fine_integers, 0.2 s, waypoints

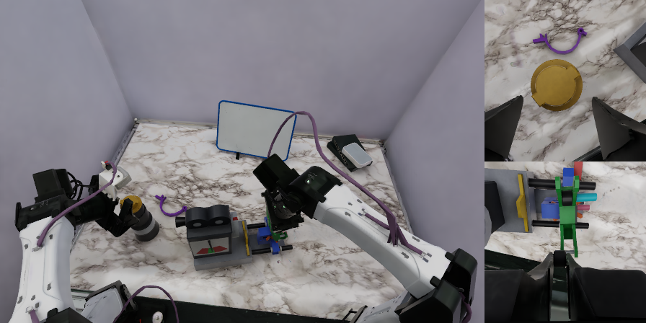R 222 -81 188, 32 10 -94, 31 -95 1, 15. L 230 342 172, 67 -39 -64, -51 -86 0, 87. Camera -77 5 810, 63 4 -78, 9 -100 3
22249,-8102,18848,-30120,-4841,-5260,1490,23017,34153,17240,25643,-7035,12088,8659

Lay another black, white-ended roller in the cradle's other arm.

22818,-8572,18063,-30606,-5398,-2496,0,23017,34145,17242,25633,-7039,12096,8656
